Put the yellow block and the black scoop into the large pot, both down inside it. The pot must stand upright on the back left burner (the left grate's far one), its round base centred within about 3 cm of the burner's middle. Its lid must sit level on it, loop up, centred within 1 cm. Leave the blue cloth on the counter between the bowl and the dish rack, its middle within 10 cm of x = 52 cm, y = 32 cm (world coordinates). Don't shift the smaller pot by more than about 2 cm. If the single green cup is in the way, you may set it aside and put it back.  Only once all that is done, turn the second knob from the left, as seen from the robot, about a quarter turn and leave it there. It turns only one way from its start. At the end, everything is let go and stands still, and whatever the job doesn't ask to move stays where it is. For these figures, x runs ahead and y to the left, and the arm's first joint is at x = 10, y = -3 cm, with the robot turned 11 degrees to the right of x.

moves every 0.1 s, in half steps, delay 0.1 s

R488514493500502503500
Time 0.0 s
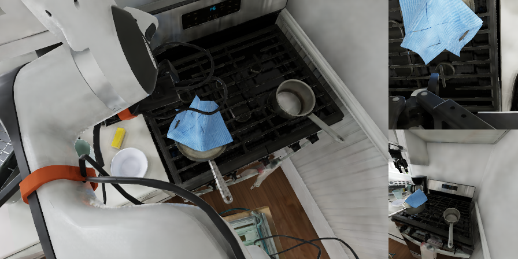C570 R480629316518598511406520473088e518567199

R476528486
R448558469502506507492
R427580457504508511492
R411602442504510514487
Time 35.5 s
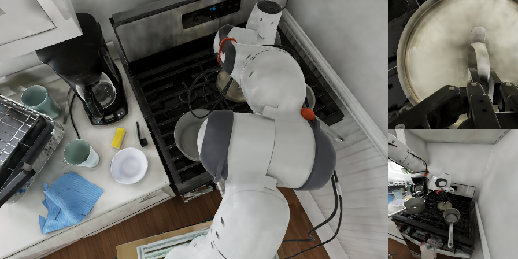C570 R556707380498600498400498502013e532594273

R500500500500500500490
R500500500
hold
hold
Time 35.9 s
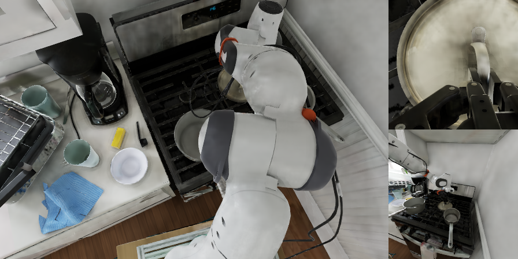C570 R557707379498600498400498502013e533594273

R494500501
R492500501
R492500501
R492500501
R492500501
R492500501
R494500501
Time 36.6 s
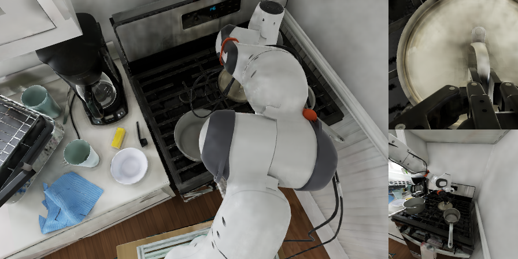C570 R557707380498600498400498502013e533594273

R496500499
hold
hold
hold
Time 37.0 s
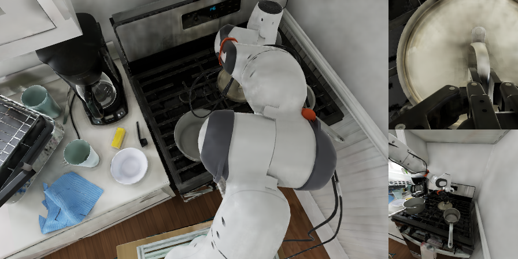C570 R556707380498600498400498501013e533594273

hold
R501500498500502500535
R501500498500502500535
R501500498500502500534
R503496500500502500525
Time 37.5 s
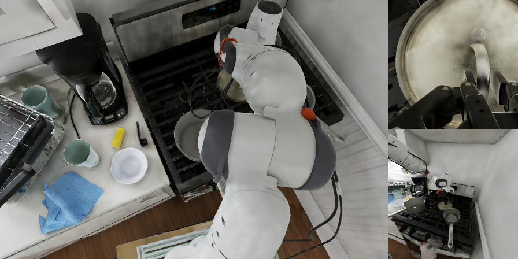C570 R555708379498600498400498501032e533594273

R503494502501502498516
R503492502501502498507
R503492502
R503492502
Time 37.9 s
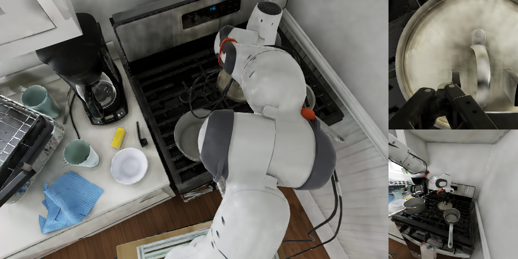C570 R556708379498600498400498501048e533595273

R502494501
R500494500
R500494500
R500496500
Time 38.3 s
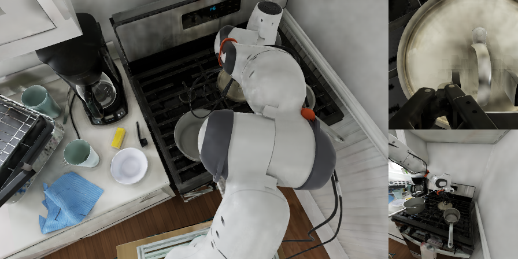C570 R556707380498600498400498502048e533594273

hold
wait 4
R500478497
R501454498
R497430485498498509500
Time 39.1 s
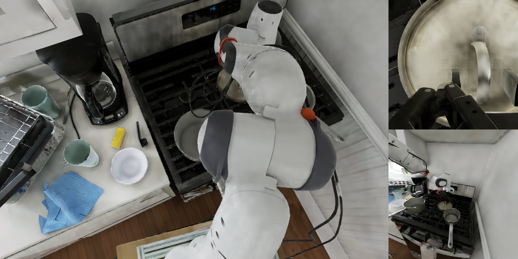C570 R556706380499600499400499502048e532593272

R494416469498496516500
R483418428499494524500
R475426393499492527500
R464436352500492526495
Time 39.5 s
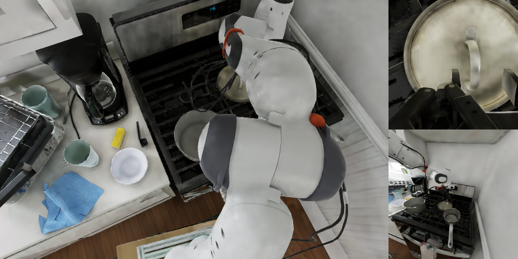C570 R556694375491600500400491502048e532587265

R454440326500492523495
R447442310499490520495
R443442302501490518500
R442446299502492517500
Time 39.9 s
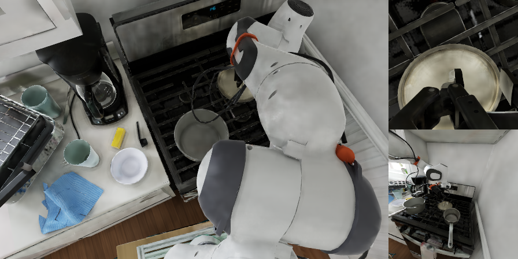C570 R551686353482598499402482501043e529576248

R442450299502492517500
R447456310503492515500
R451462323502492514500
R461470359503494512500
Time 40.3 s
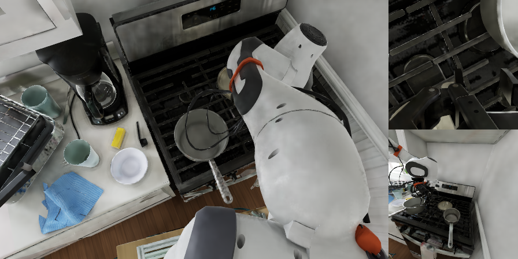C570 R544680328475597498403475499043e523568227

R469478394503494510500
R481486434503494505500
R489492463503494505500
R492496481502496504500
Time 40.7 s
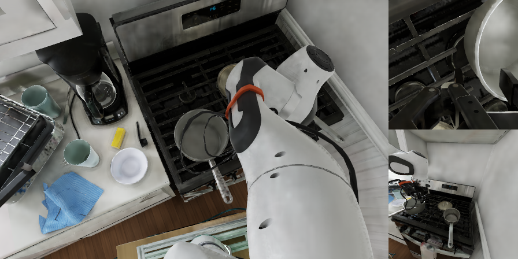C570 R541677316473596498404473498043e518566215

R496498489502496504500
R498498493
R498498496
R500498497
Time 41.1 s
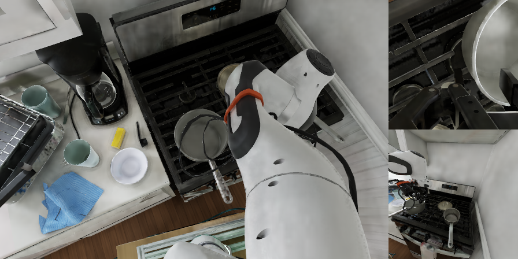C570 R540677315472596499404472497043e518566213

R500498497
R497498498
R497498498
hold
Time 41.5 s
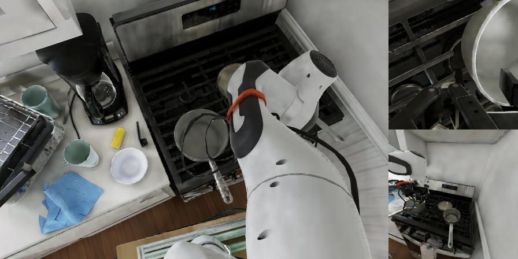C570 R540677314471596499404471496043e518566213

hold
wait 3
R496514502
R493528502
R486554504
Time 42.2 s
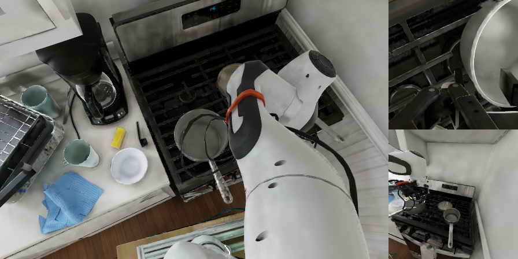C570 R539677314470596498405470496043e517566213

R483576509
R480590512
R479594514
R482584514
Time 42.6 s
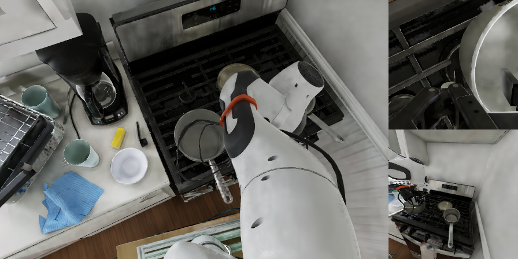C570 R536689312470595498405470497043e518566216

R485574516
R489558517
R492546517
R495532516
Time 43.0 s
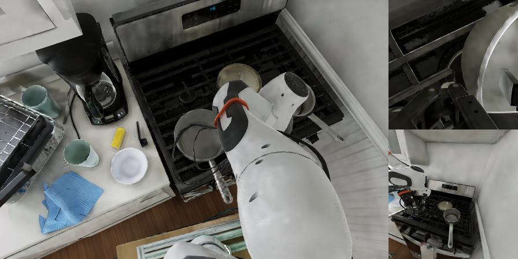C570 R534696312470595497405470497043e520566220

R498522516
R499516517
R500512516
R500512513501500498460
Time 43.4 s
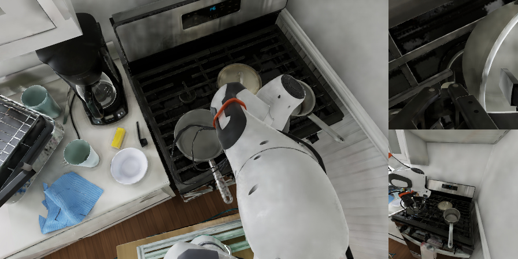C570 R534697313471596498405471496043e520566222

R501508508500500500460
R502504504500500500461
R503500502500500500471
R503498502500500500481
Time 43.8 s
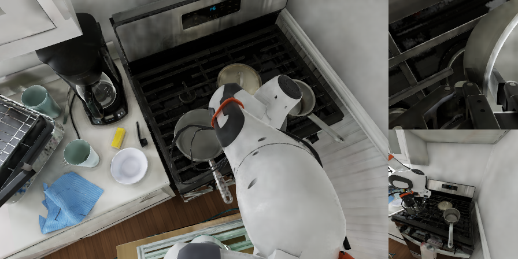C570 R534699314471596499404471496010e521566223

R500496503500500500490
R500492503500500500492
R499492502500500500492
R499492502500500500492
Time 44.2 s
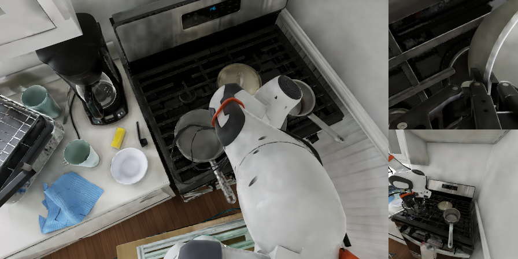C570 R534699315471596499404471496008e521567224

R499492502
R502492501
R502492501
R502492501
R502492501
R500492500
R500494500
R500494497
R498496496
R498496496
R499496494
R498496496
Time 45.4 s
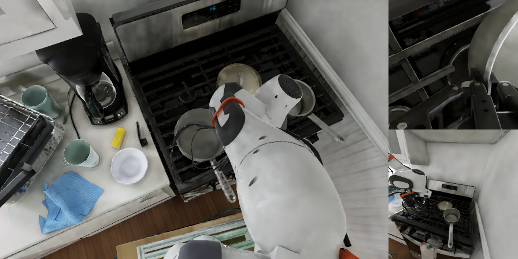C570 R534699315471596499404471496008e521567224

R500496497
hold
hold
hold
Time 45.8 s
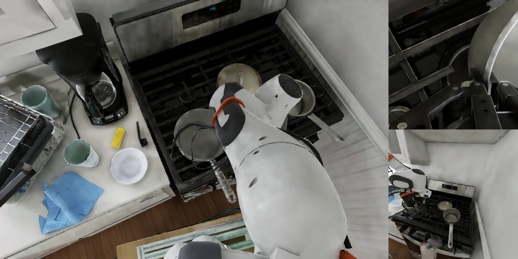C570 R534698315471596499404471496008e521566223

R501484498
R501468498
R500446500
R502428501
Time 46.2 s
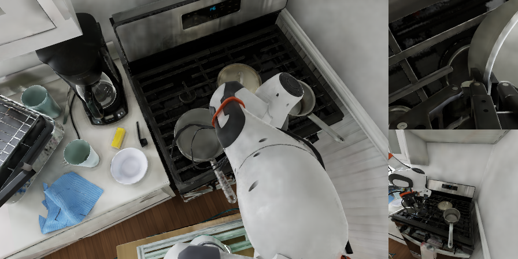C570 R534695314471596498404471496008e520566221

R499424507
R499428512
R492446542
R485462570502502501492
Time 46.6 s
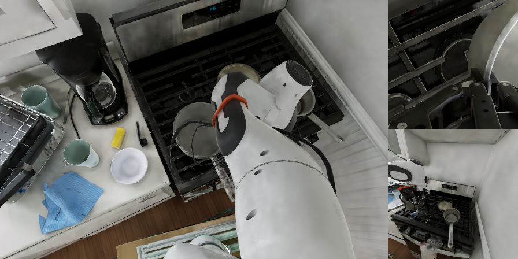C570 R533684315471596499404471496008e518566217

R477480604
R469494626499504502492
R464506642
R463516650495504503492
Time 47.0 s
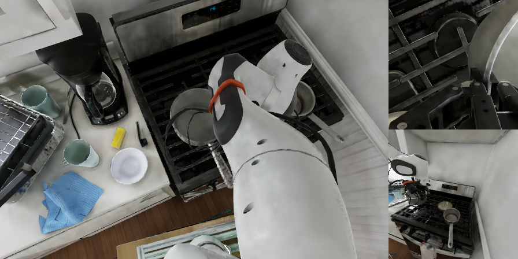C570 R530678328472596501404472498008e519567222

R465520654495504503492
R467524655
R467528655
R466532656498502503492
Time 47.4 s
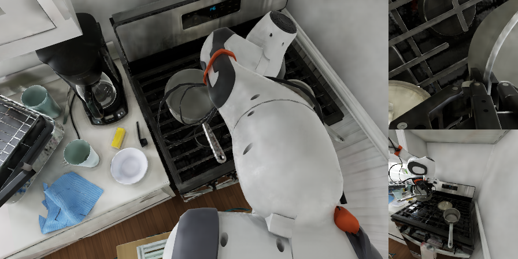C570 R526678347472596500404472500008e523570237

R465542648499504504492
R465550641
R472558610
R478562582
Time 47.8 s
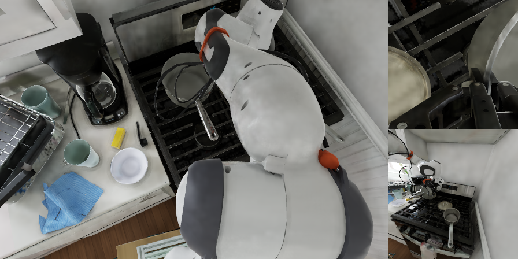C570 R522682364472596501404472502008e525576251

R485550554
R487536536
R488522528
R487514523
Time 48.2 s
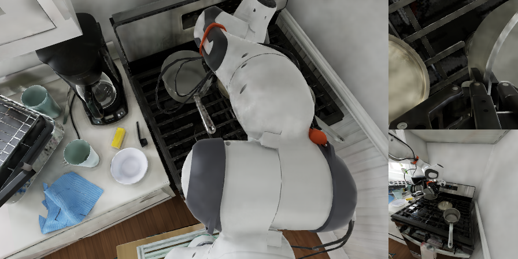C570 R522687368471596499404471502008e527580257

R487514520
R485516519
R486516517
R490514515
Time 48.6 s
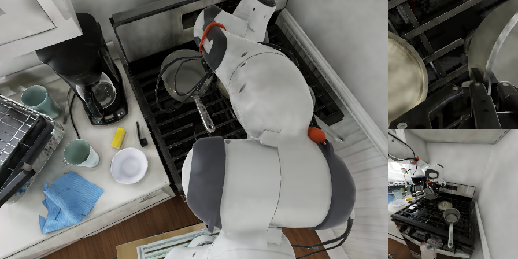C570 R520688369471596499404471501008e527580258

R496510512
R498504509
R502498504
R500496500
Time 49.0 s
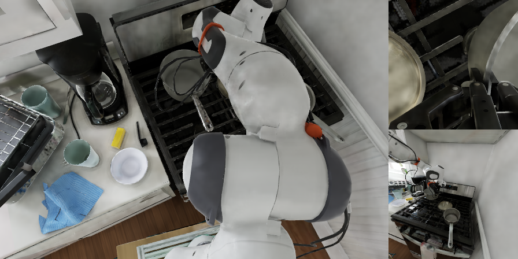C570 R520689371471596500404471501008e527581260

R498496499
R500496497
R498496496
R498496496
R498496496
R501498496
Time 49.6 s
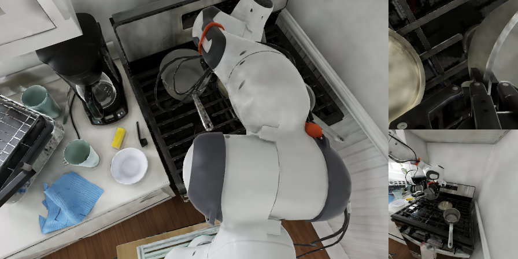C570 R520689371470595500405470502008e527581260

R501498496
R501498496
R501498496
R499498494
R499504494
R499510494
R499522494
R500532497
R500540497
R500546500
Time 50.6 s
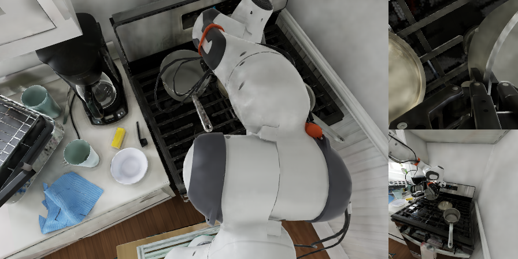C570 R520691370470596500404470502008e527581260

R500546503
R501542506
R499538507
R499532507
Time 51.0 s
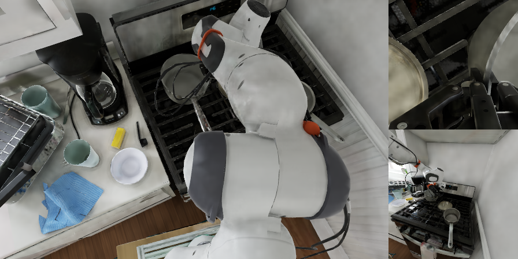C570 R520695370471596500404471503008e527582261

R499524507
R501520506
R501516506500496500531
R501514506500496500531
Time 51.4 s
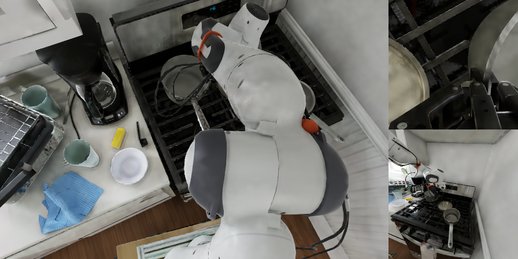C570 R520696370470595501405470504014e527583261

R501514506500496500530
R503520500498496499521
R504526495498496499511
R504526495
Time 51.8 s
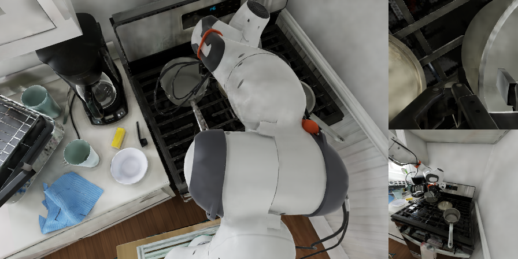C570 R519695371470595502405470503040e527583262

R505524497
R504518498
R506510499
R506502502
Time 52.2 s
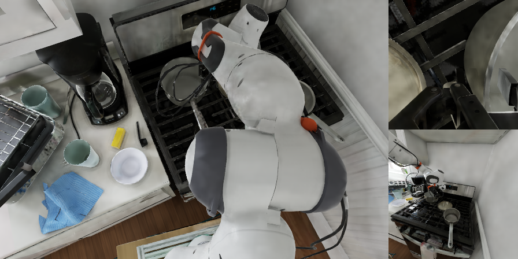C570 R519699370470595500405470502039e528584263

R505498504
R504498501
hold
hold
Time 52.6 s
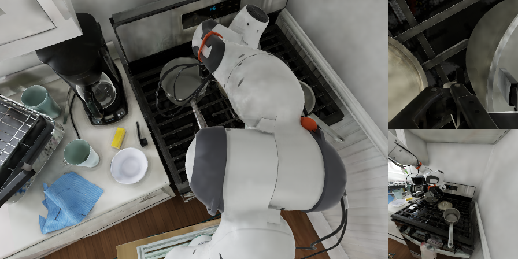C570 R520699371470595501405470502039e528584263

hold
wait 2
R506474499
R513450500
R512424494498502496500
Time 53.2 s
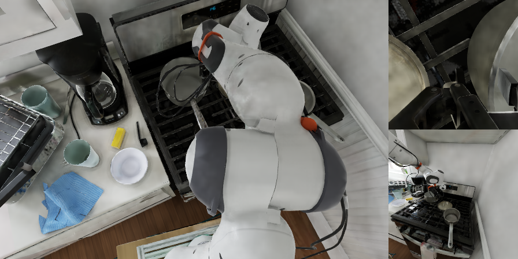C570 R521696372471596502404471501039e527583261

R508406486498504493500
R473414463495514483500
R435430443494522475500
R386458418494524472500
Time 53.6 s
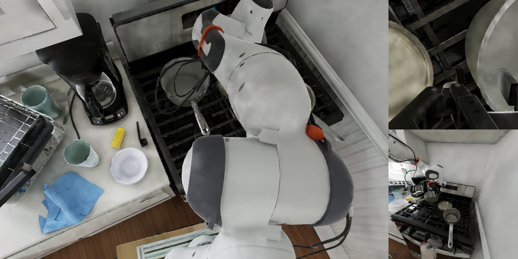C570 R518685369479598503402479506039e523578255

R356478399496524476500
R345494390498522480500
R347504384500520484500
R353512386500518487500
